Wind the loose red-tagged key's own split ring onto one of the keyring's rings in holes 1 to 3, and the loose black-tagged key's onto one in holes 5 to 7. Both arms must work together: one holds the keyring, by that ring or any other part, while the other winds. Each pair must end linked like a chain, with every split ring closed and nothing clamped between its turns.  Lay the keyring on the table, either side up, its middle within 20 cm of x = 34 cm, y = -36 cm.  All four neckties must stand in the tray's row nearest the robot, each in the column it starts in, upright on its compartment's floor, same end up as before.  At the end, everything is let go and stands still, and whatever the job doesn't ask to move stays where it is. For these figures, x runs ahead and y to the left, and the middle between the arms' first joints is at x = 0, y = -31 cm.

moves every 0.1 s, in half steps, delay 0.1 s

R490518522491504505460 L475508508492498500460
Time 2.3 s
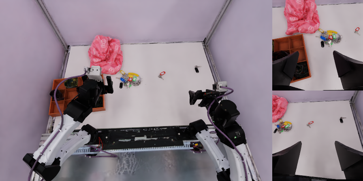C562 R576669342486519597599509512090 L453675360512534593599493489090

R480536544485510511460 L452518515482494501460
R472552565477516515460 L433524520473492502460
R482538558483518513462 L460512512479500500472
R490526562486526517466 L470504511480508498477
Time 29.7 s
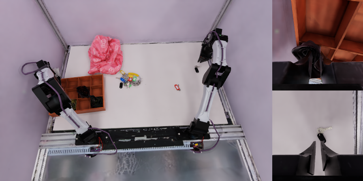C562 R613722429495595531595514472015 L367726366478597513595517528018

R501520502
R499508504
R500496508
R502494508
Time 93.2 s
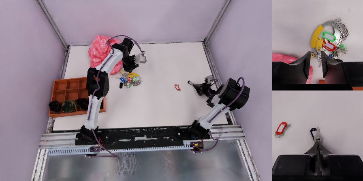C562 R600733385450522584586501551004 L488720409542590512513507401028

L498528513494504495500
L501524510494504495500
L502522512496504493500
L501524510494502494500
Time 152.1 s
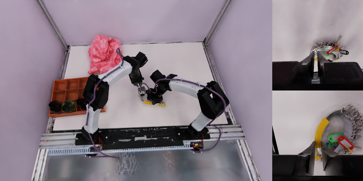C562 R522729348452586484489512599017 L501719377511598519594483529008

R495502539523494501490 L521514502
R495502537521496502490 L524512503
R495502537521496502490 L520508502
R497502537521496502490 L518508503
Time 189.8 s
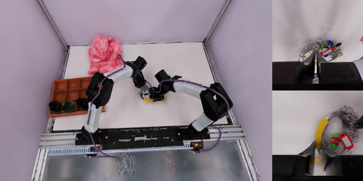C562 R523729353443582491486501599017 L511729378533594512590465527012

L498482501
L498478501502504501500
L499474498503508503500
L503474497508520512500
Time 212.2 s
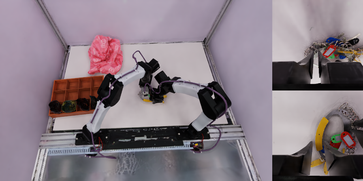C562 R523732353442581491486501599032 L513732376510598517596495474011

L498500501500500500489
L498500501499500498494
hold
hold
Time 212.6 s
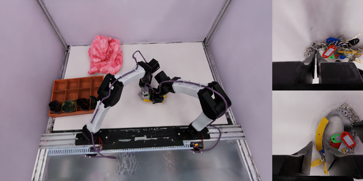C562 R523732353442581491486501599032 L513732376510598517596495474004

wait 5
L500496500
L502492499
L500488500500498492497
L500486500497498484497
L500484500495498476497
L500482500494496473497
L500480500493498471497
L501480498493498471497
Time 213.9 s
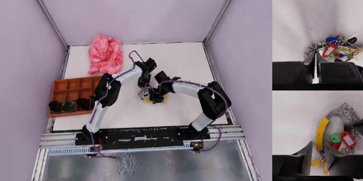C562 R523732353442581491486501599032 L512732376520597514596483476004

L502478499493498471497
L501478498495498470497
L503478497495498470497
L503478497495498470497
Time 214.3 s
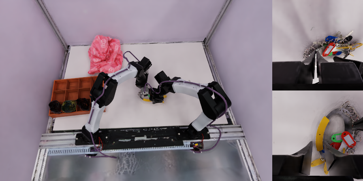C562 R523732353442581491486501599032 L512731377533594512593470479004

L504478499495498470497
L504478499495498470497
L506478498494496468497
L506480498494496468497
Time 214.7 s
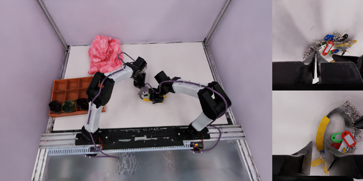C562 R523732353442581491486501599032 L511731377545589509589458481004

L505480496494496468497
L507480496494496468497
L508482498494496468497
L508482498494496468497
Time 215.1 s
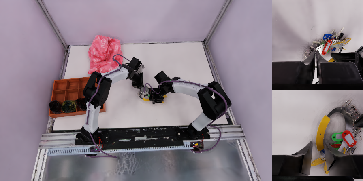C562 R523732353442581491486501599032 L510731377556582508582445484004

L508484498494496468497
L508484498495496470497
L508486498495496470497
L508488498495496470497
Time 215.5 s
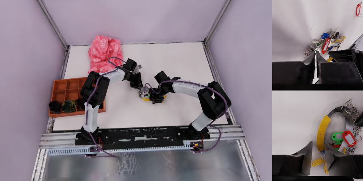C562 R523732353442581491486501599032 L510730377567574507574434487004

L506490500495496470497
L506494500495496470497
L506494500495496478497
L506492500496496487497
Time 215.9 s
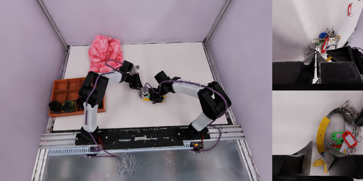C562 R523732353442581491486501599032 L510730377576564507564424489004

L506492500498498492497
L506494500496498495497
L504494501
L504494501
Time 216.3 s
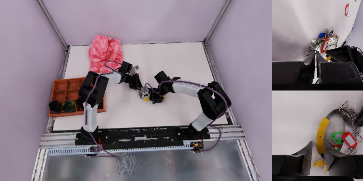C562 R523732353442581491486501599032 L510730377577563507563423490004

L504494501
L504494501
L504494501
L504494501
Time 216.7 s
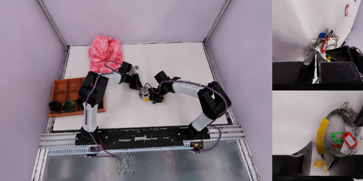C562 R523732353442581491486501599032 L510730377577563507563423491003

L504494501
L505494503
L505494503
L505494503
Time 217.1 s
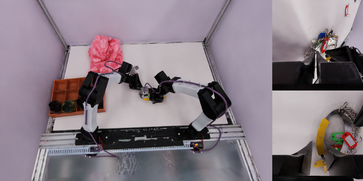C562 R523732353442581491486501599032 L510730377578563507563423492003

L503494503
L503494503
L501494504
L503494503
L501498502502500499514
L498500501502500499507
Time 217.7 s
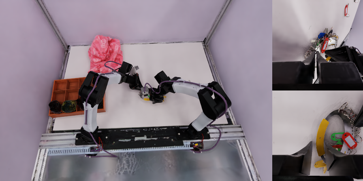C562 R523732353442581491486501599032 L510730377578562507563422492004

L499500502502500499505
L494506500
L493508498
L493510498
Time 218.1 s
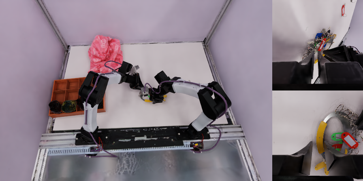C562 R523732353442581491486501599032 L511729377580560507560421491009

L493510496
L493510496500498506500
L493510496500498506500
L493510496500498506500
L491510499500498506500
L491510499500498506500
L493508496
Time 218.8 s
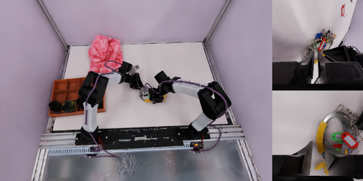C562 R523732353442581491486501599032 L511729377579560507561421491009

L494508495
L496504495
L497502497
hold
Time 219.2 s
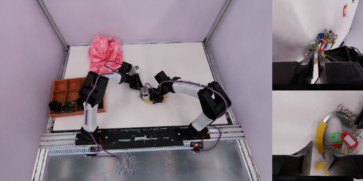C562 R523732353442581491486501599032 L510730377579561508562422492009

L498502499
hold
hold
hold
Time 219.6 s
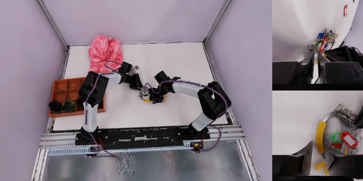C562 R523732353442581491486501599032 L510730377578562507562422492009

hold
hold
hold
hold
hold
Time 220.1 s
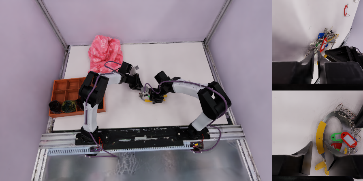C562 R523732353442581491486501599032 L510731377578562507563422491009

hold
hold
hold
hold
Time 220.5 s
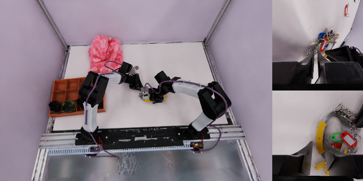C562 R523732353442581491486501599032 L510731377578562507563422491009

R500496500 L498494501
R502492501 L498490501
R502486501 L496486499
R504480501 L496480499
R506470500 L496472499
R507462502 L496466499
R509460495501502498500 L499464502504500505500
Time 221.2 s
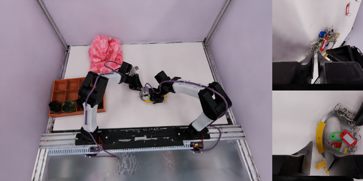C562 R523731353443581491486501599032 L509730375577564506564424493008

R510464486501504498500 L502464506508500512500
R515476466500508494500 L506468506510498524500
R521488452499514490500 L514470510514498531500
R525504438495516485500 L521470508515500535500
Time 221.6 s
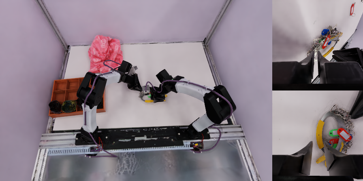C562 R524725351442581494488498599032 L507729376569572509573432494008

R525512438495518483500 L522472504515500535500
R522512456495518485500 L516476504513500529500
R519512473496514489500 L512480505512498532500
R515508487498512492500 L512480507513496536500
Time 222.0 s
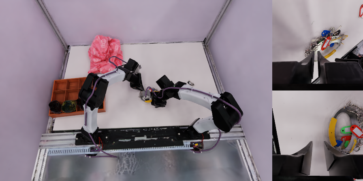C562 R526726343446584496493500600032 L508729375555583511584446490008

R511508495498508494500 L519478507514496540500
R507506496498506494500 L520484504515496543500
R505506496499504496500 L515496502512496546500
R505506496 L509508501508492548500
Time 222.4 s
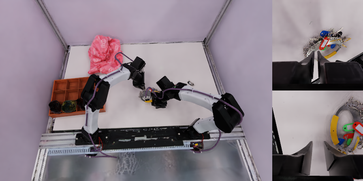C562 R527726342447585497495501600032 L511723375539590519592464485008

R505504496 L504520499504490549500
R503504497 L501522498504490547500
L501518496503488545500
L503514497505488543500
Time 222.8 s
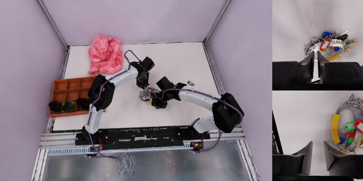C562 R527727342448585497497501600032 L512724375518596523598485485008

L503514497506488540500
L501516498506490540500
L501518496505490538500
L499520496507490538500
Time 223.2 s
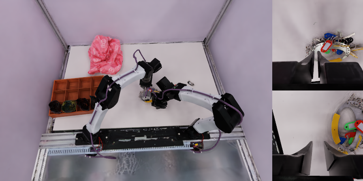C562 R527727342448585497497501600032 L513725376501596527599503486008

L498518494504490528500
L496514495504492520500
L499510496504492511500
L504508501504492505500
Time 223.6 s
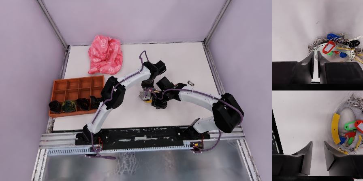C562 R527727342448585497497501600032 L511726375490595528598514487008

L509508503503494503500
L513510502502494501500
L513510500
L508510498
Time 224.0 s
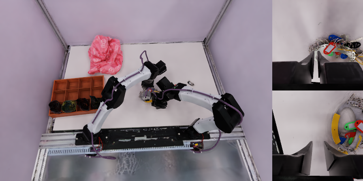C562 R527727342448585497497501600032 L512726375488595529598515489008

L503506497
hold
L501498504
hold
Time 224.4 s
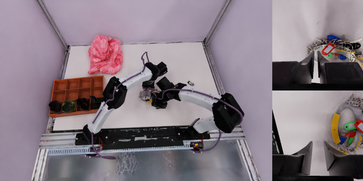C562 R527727342448585497497501600032 L512727375488595529598516490008

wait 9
L498502499498502501500
L498504499497502503500
L498504499495504504500
L497506497494504506500
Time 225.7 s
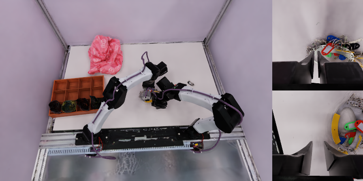C562 R527727342448585497497501600032 L513727375487595528598516490008

L497504497492506507500
L496502495492508507500
L496502495490508507500
L493504492488508508500
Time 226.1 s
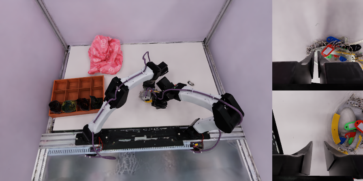C562 R527727342448585497497501600032 L513729375485595527597519487008

L495504491488508508500
L493506490487508506500
L493506490489506504500
L495504491492504500500
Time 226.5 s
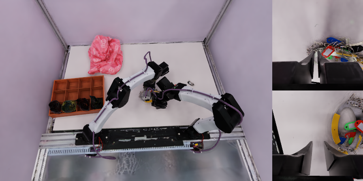C562 R527727342448585497497501600032 L513730375482595524596522484008

L496504495494502500500
L499502496495502497500
L498502494495502497500
L499502496495502497500
L500502494495502497500
L498502494493502498500
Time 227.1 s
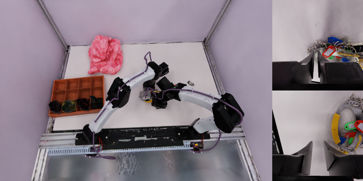C562 R527727342448585497497501600032 L512730375482595523596523483008

L500502494
L500502494
hold
hold
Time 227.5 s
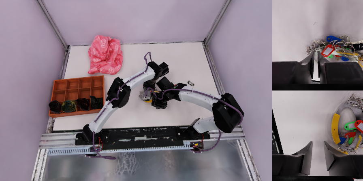C562 R527727342448585497497501600032 L513730374483596522596521482008

hold
hold
hold
hold
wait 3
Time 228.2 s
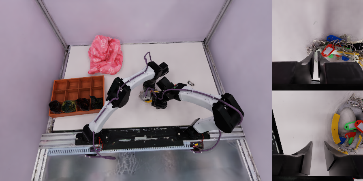C562 R527727342448585497497501600032 L512730374483596521596521482008

L499500502
hold
L497500503
L495502504
L495502504
L497504503
L499506502
L499506502
L498508501
L498508501
L496510501
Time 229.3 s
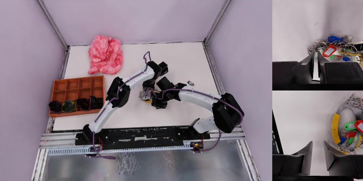C562 R527727342448585497497501600032 L512731374482596520596521482008

L499508502
L499508502
L501506504
L501506504
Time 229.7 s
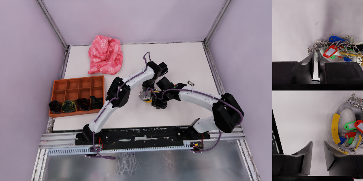C562 R527727342448585497497501600032 L511731374482596520596522482008

L501506504
L501506504
L504504505
L504500505
L504498505
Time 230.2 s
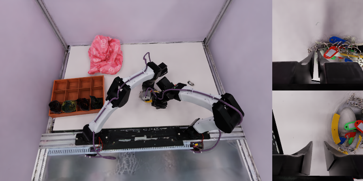C562 R527727342448585497497501600032 L511732374482596520596522481008

L504498505
L503498503
hold
hold
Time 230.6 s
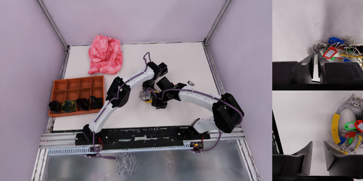C562 R527727342448585497497501600032 L511732374482596520596521481008

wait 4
L501498502502500499492
L501498502502500499492
hold
hold
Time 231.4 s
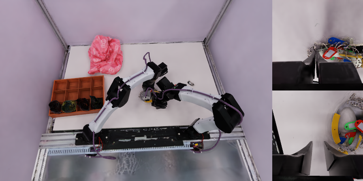C562 R527727342448585497497501600032 L512732375482596520596521481002

hold
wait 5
R511496503499502498483
R522492504499506496483
R539484505498510494487
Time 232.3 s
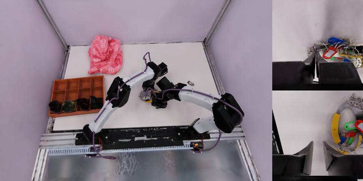C562 R527727342448585497497501600016 L512732375482596520596521481002

R556478504500514492500
R575474504499518490500 L500496500
R587472503498522486500 L500494500
R597478510494526481500 L500492500
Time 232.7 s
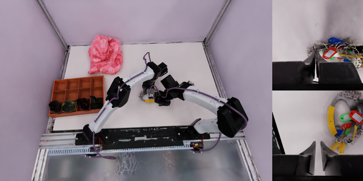C562 R534722344447585504506499600015 L512732375483596520596521481002

R603486517491528478500 L498488501
R589492517492522480500 L498488501
R582488529492524480500 L500484500
R579486541492524481500 L501480498504500499499
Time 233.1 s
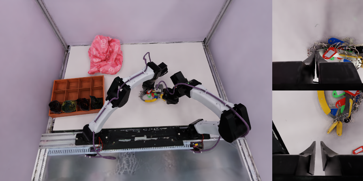C562 R547720347453588507520503598015 L512732375483596521596521482002

R582486548492528480500 L503478497
R587492553491530478500 L503474497507502496499
R588496548489528478500 L505468496510504493499
R585494545489528478500 L509464495514504491499
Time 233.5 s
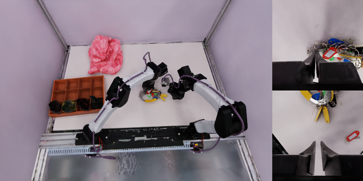C562 R558719356460591512536504593015 L511732375483596523596521482002

R587492546489528478500 L513460496515506489499
R587492546487530479500 L520454496519506488499
R584492543487528479500 L523452493519508488499
R587494545487530479500 L527448494521508485499
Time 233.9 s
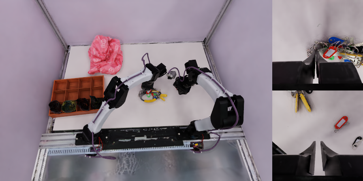C562 R569718365467593515551504586015 L511731375486595529596520482002

R588494542485530479500 L530448495522508483499
R577494533488526481500 L529452498520508483499
R578494535486530481500 L530450497524508482499
R579494532486532481500 L535448498525510480499
